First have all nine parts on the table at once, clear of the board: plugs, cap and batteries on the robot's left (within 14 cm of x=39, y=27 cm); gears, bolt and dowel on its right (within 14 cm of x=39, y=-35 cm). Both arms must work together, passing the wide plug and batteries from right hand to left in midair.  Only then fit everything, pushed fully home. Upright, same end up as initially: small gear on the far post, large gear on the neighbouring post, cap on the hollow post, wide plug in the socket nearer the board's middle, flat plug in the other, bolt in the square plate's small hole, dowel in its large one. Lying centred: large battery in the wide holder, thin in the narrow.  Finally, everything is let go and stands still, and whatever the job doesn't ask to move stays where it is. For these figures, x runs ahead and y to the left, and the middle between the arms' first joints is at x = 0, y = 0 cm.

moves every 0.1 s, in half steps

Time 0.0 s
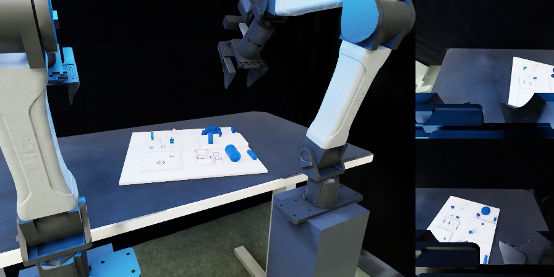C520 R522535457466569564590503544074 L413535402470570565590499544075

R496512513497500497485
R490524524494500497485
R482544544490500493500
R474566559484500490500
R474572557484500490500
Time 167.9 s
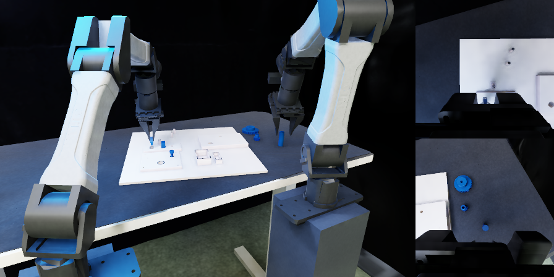C520 R559572454500589545600500499040 L456575452496593535599499515007

R508476517514498500500
R508476517514498500500
R508476517514498500500
R507476516514498500500
R503478511511496500500
R500480508508498500500
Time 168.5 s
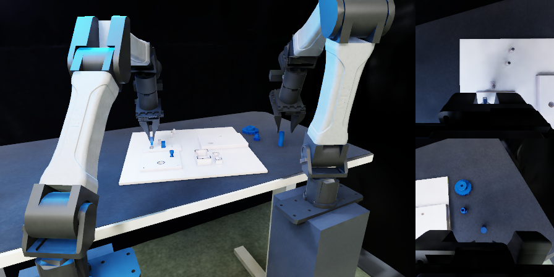C520 R560570456500587549600500500040 L456575452496593535599499515007

R499488504
R499496501
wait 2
R500510508 L499502496
R499524516 L497506494
R499536521 L499506493
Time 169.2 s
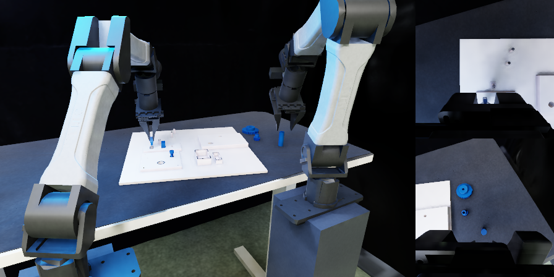C520 R560569458500585552600500500040 L456575452496593535599499515007

R500548520 L497506494
R499554513494500500500 L499506493
R500552506493500501500 L497506494
R500544497492500500500 L497506494
R500544494492500500500 L499506493
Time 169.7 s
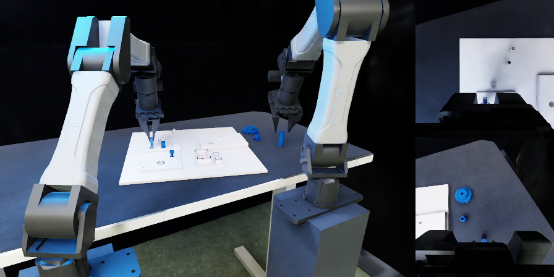C520 R560572463500584555600500500040 L456576451495594535599499515007

R500546494490500499500 L499504496
R501550493489500500500
R500554492489500500500 L500492506
R501550490489500500500 L500490506
R501544487489500500500 L500490503
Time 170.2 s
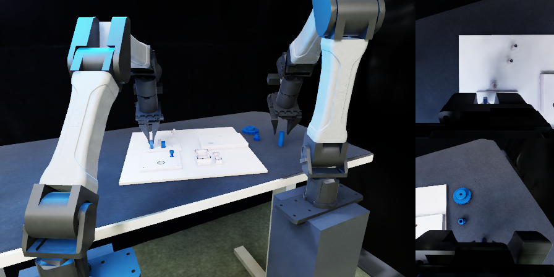C520 R560575464499584555600500500040 L456578451495594534599500515007

R500540486489500500500 L499490501
R501536484489500500500 L499490501
R501536482489500500500 L499490501
R501536482489500500500 L499490501
R500536480487500499500 L499490501
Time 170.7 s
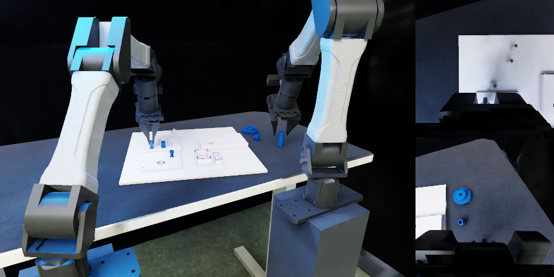C520 R560577464499584554600500501040 L456578451495594534599500515007

R501532482489500500500 L499490501
R501520487492500500500 L499490501
R501508493 L500492500
hold
hold
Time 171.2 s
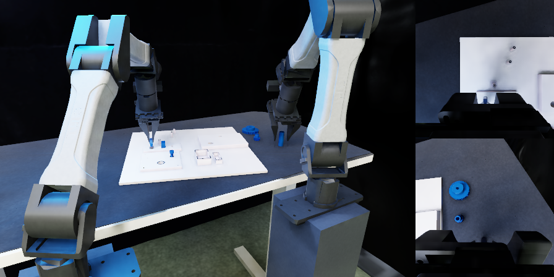C520 R560580463499586551600500501040 L456576451495594535599499515007

hold
hold
hold
R499500499500500500460 L500510500497498500493
R499500499500500500460 L500516497494498500493
R499500499500500500475 L500516497
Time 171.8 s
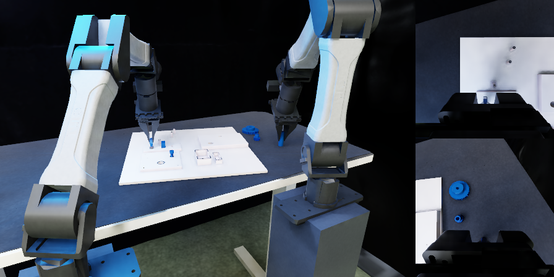C520 R560580463499586551600501501013 L456576451495593535599499515007

R500500497500500500488 L500520497494500500493
R499500499500500500488 L499526496492500500493
R499500499500500500488 L499526496492500500493
L500526497493500501493
L501526496492500500493
L501526496492500500493
L501526496492500500493
L501526496492500500493
L501526496493500501493
L501524496493500501493
L501520496
L501512496
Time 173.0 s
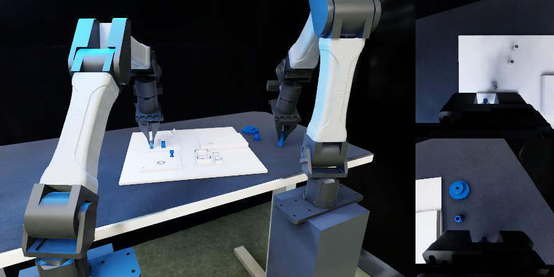C520 R560580463499586551600501501013 L456578451495594534599500515007

L500508494
L500504494
L500504494
L500504494
L500504494
L500504494
L500504494
L500504494
L499504496
L499504496
L500504494
L500504494
L499504496
L499504496
L499502496
L500504494
R501484499 L499504496
R501470499 L500506494
R501460499 L500506494
R501458504 L500506494
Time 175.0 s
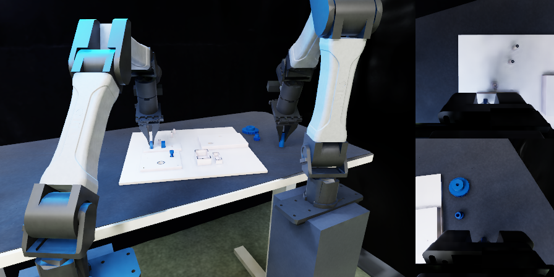C520 R560580460499588548600501501012 L456579451495594533599500515007

R501452516 L499508496
R500446525508500500490 L499508496
R500444528510502499490 L500508494
R500442528511502500490 L500510494
R501444527511500500490 L500510494
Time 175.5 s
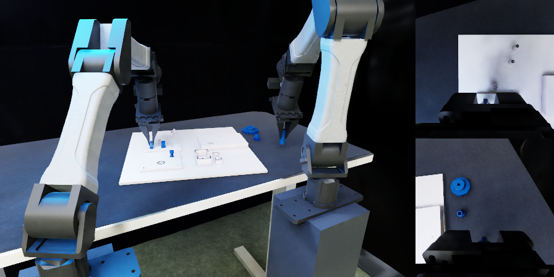C520 R560577459499588547600501501012 L456579451495594533599500515007

R503444525511502500490 L500510494496500499493
R500450525511500500490 L499510496
R500456525511500500490 L500510494
R500460525510500499490 L501510496
R501462527510500499490 L501510496
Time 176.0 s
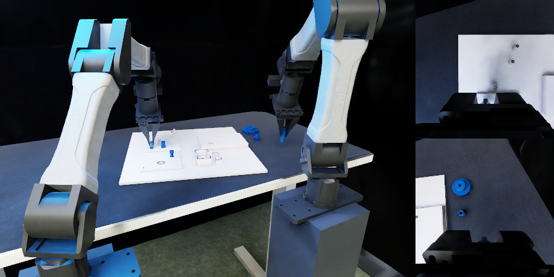C520 R560575459499589546600501501012 L456579451495594533599500515007

R501462530511500500490 L501510496
R501462530511502500490 L501508496
R500468525511500500490 L500508494
R500480514507500499490 L500510494
R501492504 L500508494
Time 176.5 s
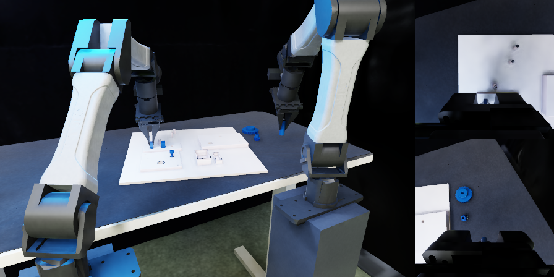C520 R560570462499586550600501501012 L456579451495594533599500515007

L500508494
L501508496
L501508496
L499506504500500500493
L499504513504498501493
L497502523508498500493
L496500530513498501493
L497502520518498501493
L499506507523500503493
L499512501527500504493
L499516493525500506493
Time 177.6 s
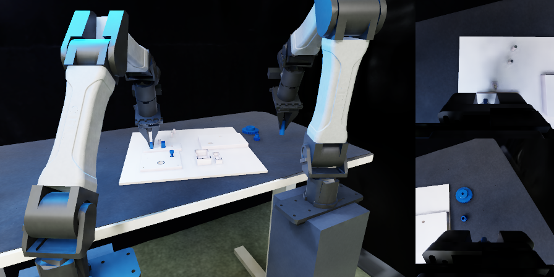C520 R560570462499586551600501501012 L456580451495591542599498516007

L496518490518500507493
L496522484510500507493
L496522484503500506493
L497526480
L496528479493500504493
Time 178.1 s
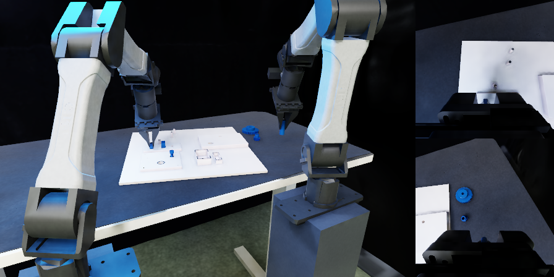C520 R560570462499586551600501501012 L456580451494586550599498515007

L496516487497500506493
L496504496501500504493
L496504496
L497506494
L497506494
L497506494
L497506494
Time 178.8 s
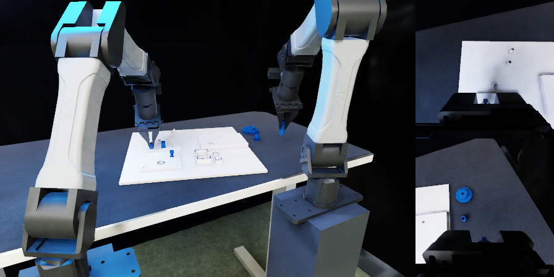C520 R560570462499586551600501501012 L456580451494586551599498516007

L497506494
L497506494
L497506494
R492486497 L499494499501500501493
R484472493 L500482503504500499493
R458472483497490500490 L501482501504500499514
R432480469494478500490 L501484501504500499514
R434492465493476499490 L501484501504500501513
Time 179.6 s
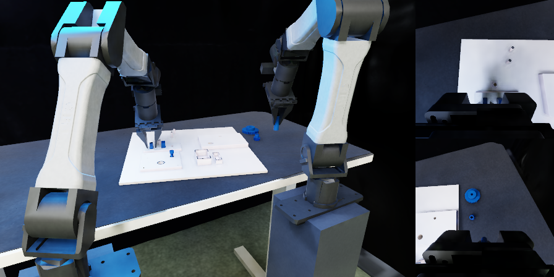C520 R553566461496586551600500509012 L456580450494587550599498515022

R431502459490476499490 L499466504507500501500
R432504457490478499490 L501450501507500501500
R422502456490474499490 L501438499507500499500
R418500455490474499490 L494418492506500500516
R422498456493476499490 L486400486506498500516
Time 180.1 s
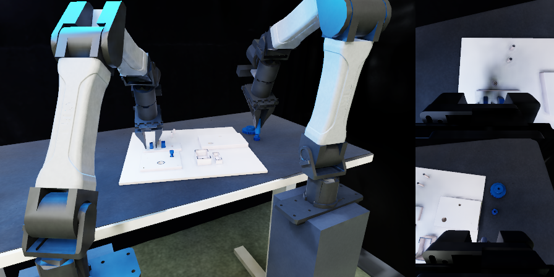C520 R537566454487589544596500529012 L456580448494588547599498516034

R422496459493476499490 L479380484508496500509
R424498460493476499490 L453384490517494500500
R421498460492476497490 L428388501525490500500
R422504462492478497490 L411394513533488501500
R422512459489478494490 L404410511531488503500
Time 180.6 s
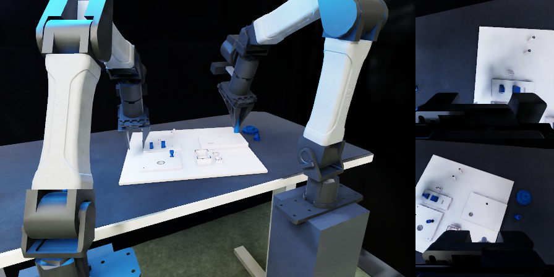C520 R520563447478589540587500549012 L445577439490592538597501523037

R424518457487478493490 L411422513531492503500
R425520459486478491490 L415426517531494503500
R425518459486476491490 L417422524534494503500
R427516460489476491490 L414416532538494504500
R425516459490476490490 L411412532541494507500
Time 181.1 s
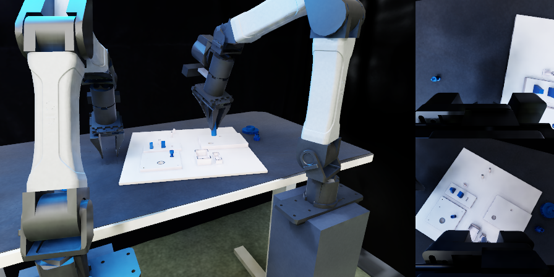C520 R502563439473591532576500565012 L428580431487594532594502533037

R425518456489476489490 L408414535542496509500
R425518459489476489490 L407414537542496509500
R428520459489476489490 L404416539541496510500
R429520457490476487490 L404416539541496510500
R428520456490474487490 L404418537541496513500
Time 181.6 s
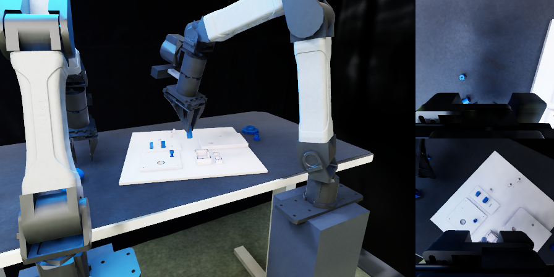C520 R485562432471593524563500578012 L412581426485594531591501542037

R428520456490472487490 L404422537540496514500
R429522455489470486490 L415424539537498514500
R435524457489468486490 L428424544535500516500
R442526459489468486490 L439426547535502516500
R468528467489476486490 L452426554535504516500
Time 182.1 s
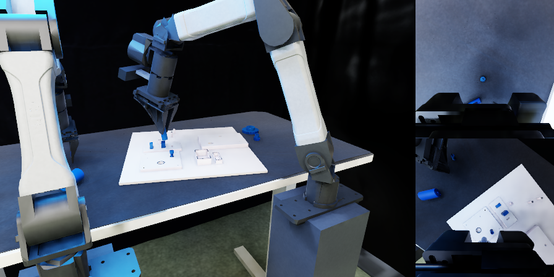C520 R469561427470594519548498587012 L401581422483593532588500547037

R484542473490484490490 L460426557535506516500
R497556477492490494490 L465426558534506517500
R497562480492492497490 L467426558533506516500
R494568480493492499490 L467426558533504516500
R489556483494492500490 L467426558533504516500
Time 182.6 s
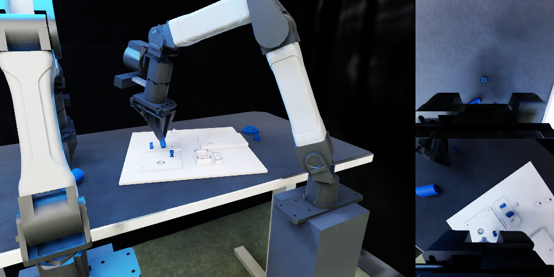C520 R468565425472594517546498589012 L400581422483593533589500546037

R486550486496492501490 L469428557533504516500
R489550486493494499490 L473432552531502514500
R494556486492494494490 L479442541525502511500
R499560484490494493490 L487462527516500507500
R499564484489494491490 L494486511506500503500
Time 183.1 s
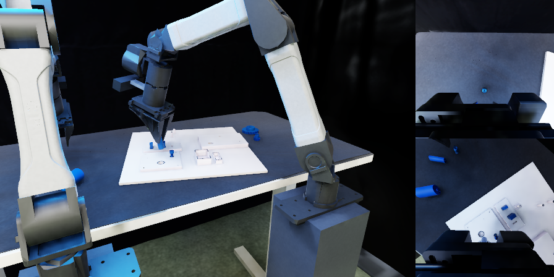C520 R467567425471594517545498589013 L396571430477585547590500544037

R499558484490494493490 L503508497
R500550483492494494490 L504516490494500497500
R499544484492494494490 L506514489494500497500
R500544483493494496490 L506514489494500497500
R500544483492494494490 L506514489494500497500
R500544483492494494490 L504514490494500497500
